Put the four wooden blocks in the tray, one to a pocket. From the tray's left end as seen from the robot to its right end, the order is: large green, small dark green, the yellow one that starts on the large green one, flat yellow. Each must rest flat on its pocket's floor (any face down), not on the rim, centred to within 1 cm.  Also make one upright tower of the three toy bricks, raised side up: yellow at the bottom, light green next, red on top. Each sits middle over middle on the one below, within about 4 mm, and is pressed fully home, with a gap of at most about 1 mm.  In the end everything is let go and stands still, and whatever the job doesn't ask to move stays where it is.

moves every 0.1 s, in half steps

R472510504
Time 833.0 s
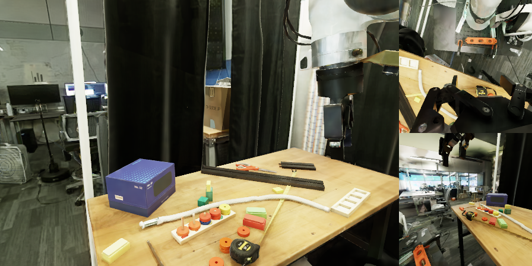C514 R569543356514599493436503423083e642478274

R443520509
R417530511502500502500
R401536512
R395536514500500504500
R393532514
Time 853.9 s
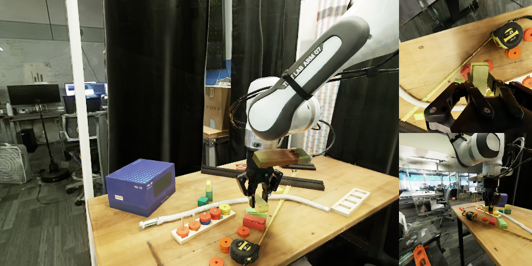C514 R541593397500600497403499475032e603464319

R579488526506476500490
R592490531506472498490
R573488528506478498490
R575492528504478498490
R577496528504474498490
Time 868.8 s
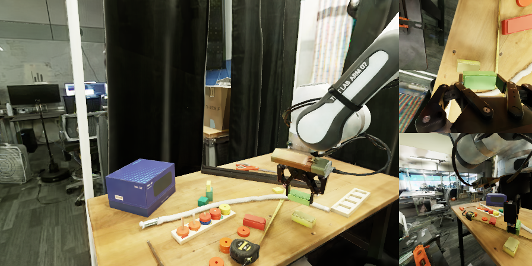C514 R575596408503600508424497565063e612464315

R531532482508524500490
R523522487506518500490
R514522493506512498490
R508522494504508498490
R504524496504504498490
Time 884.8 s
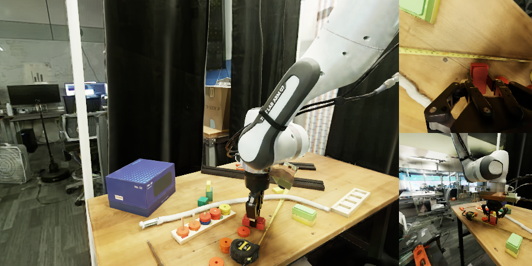C514 R540612404500600499454499411031e589469330

R508420498502506500490
R518396499506514498490
R554388499510522499490
R584390499512528497490
R609418494512530497490
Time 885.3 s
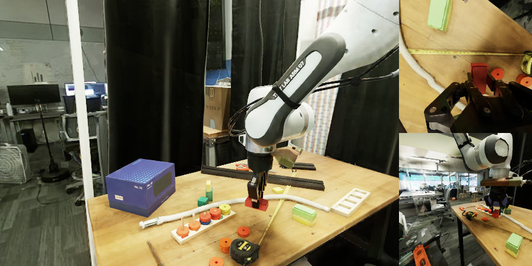C514 R544596407501600502447502415031e598466324

R619446487512528499490
R607470482510524499490
R603486480510524499490
R599494484510524499490
R591496485510522499490
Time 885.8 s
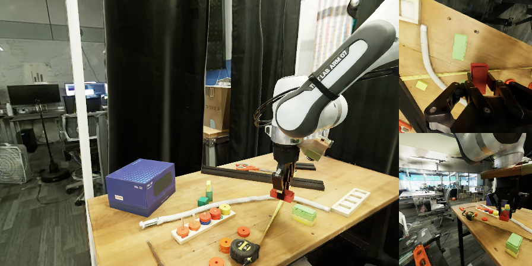C514 R563592408504600505436506423031e610464317

R585504489512522501490
R573508490514520501490
R563512491514518503490
R551512491512516503490
R539510490510512503490
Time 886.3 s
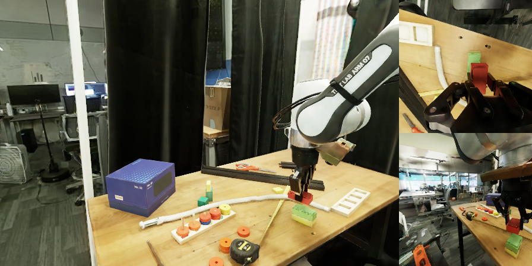C514 R577594408506600508429509430031e614464314

R523512491510508503490
R509514490510506503490
R503518490508504502490
R500520492508504502490
R500522494508504500490
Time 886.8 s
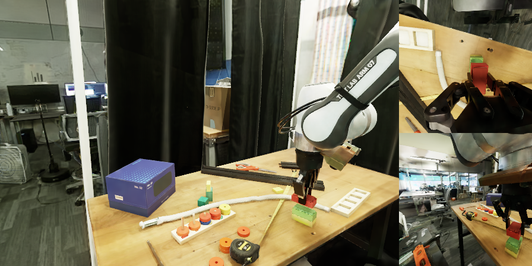C514 R578596407505599509428510432031e615464314

R500524496508504500490
R500522498506504500490
R500518498506504500490
R500512498506504500490
R500508498506504500490
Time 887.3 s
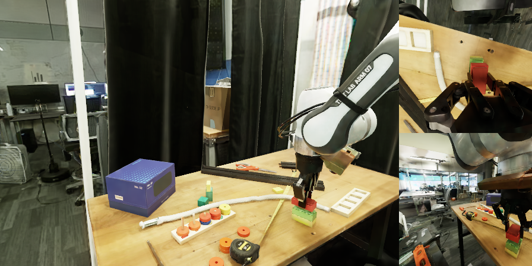C514 R579599407506599509427510432031e613464315

R500506498506502502490
R500506500506502502490
R500504498
R498504496
R496500496
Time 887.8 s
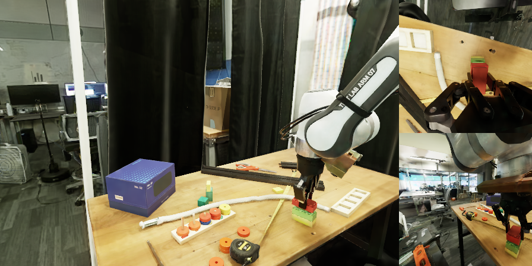C514 R579600407505599511427511433031e614464315

R496498496
R498496498
R498496500
R500496500
R500496500
R504500494
R509504488
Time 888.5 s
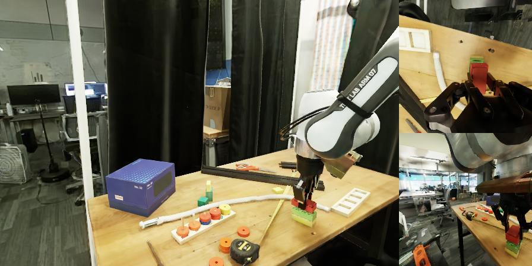C514 R579600407505599511427511433031e614464315

R509508488
R506510492
R504508498
R504508502
R502508506
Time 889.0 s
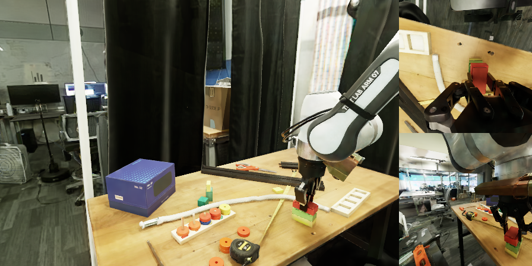C514 R579601406504599511427511433031e614464315

R500508508
R500508508502498500490
R501508510
R503510510
R505512510
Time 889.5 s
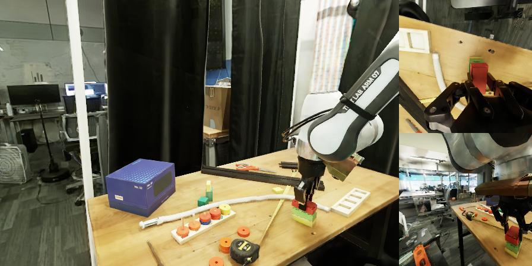C514 R579600407503599513426511433031e614464315

R505514510494496500490
R505516510488494501490
R503514510484494503490
R501512512482496503490
R499512510480496503490
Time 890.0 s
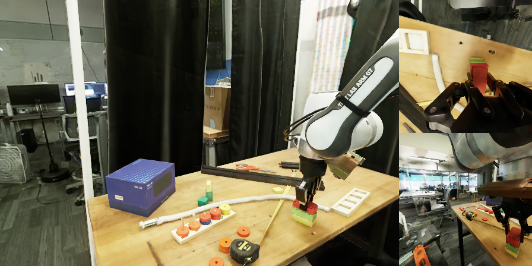C514 R580601407501600509426507433031e614464316

R499512510478496503490
R500514508482496501490
R500518506486498499490
R500522502484498501490
R500528500480498503490
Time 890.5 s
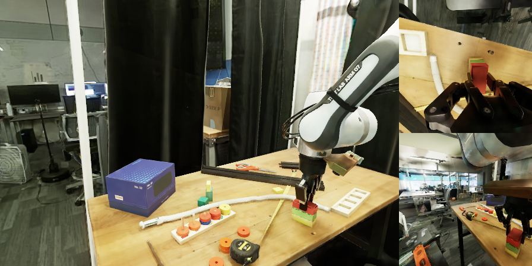C514 R580602407498600502426500433031e613464319

R500528500480498503490
R500528498494498496490
R500530496511498489490
R500528496507498490490
R500526494498498496490
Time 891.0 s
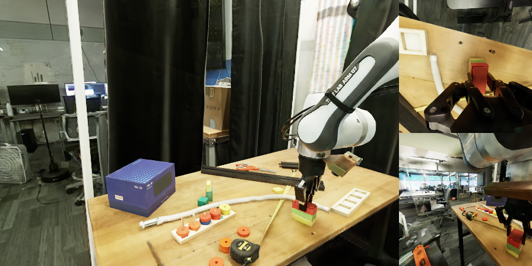C514 R580603408499600503426501433031e612464320

R500522492492498498490
R500522492492498500490
R500522492492498500490
R500522492492498500490
R500522492492498498490
R500522492492498498490
R500522492492498498490
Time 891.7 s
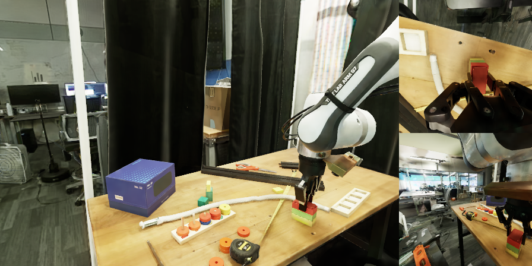C514 R580603408498600503426501433031e612464320

R500522492492498498490
R500522492492498498490
R500522492492498498490
R500522492492498498490
R500522492492498498490
R500522492492498498490
R500512494492498498490
R500500494492498496490
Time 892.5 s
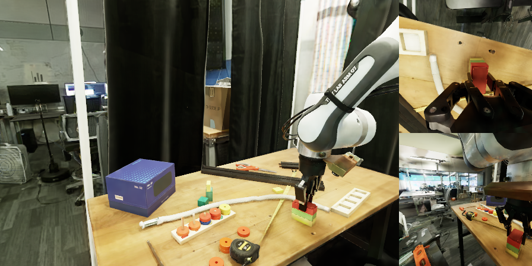C514 R580603408498600503425500433031e612464320

R502500494492498496522
R500500496494498496522
R500500496494498498522
R500500500496498498515
R500498502496498498507
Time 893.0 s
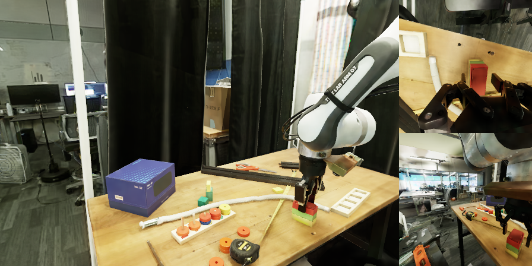C514 R580603407498600501426500433053e612464320

hold
R498498504
R498498506
R500498506
R502500504
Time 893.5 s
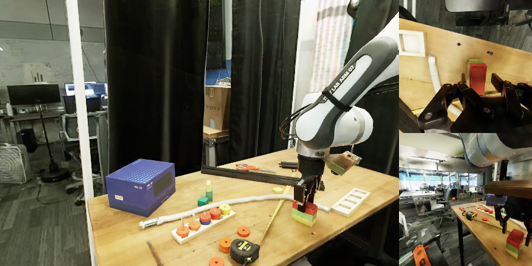C514 R579603407499600500426499433053e611464320

R504500502
hold
R502480500
R500458500
R475440511500510502486
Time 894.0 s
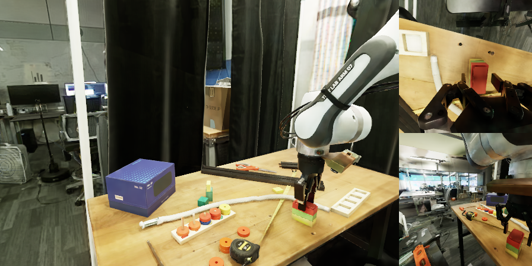C514 R580601408500600499426499433052e611464320

R453426519502520502486
R430436528502528500489
R416452531502532500500
R412470531500532500500
R410488535500534500500
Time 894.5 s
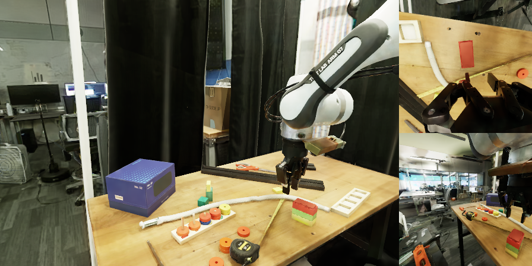C514 R567591413498600500418499443039e609464320

R410498541498534498500
R411504543498534498500
R411506547498536496500
R409506549500536496500
R411506547500534496500
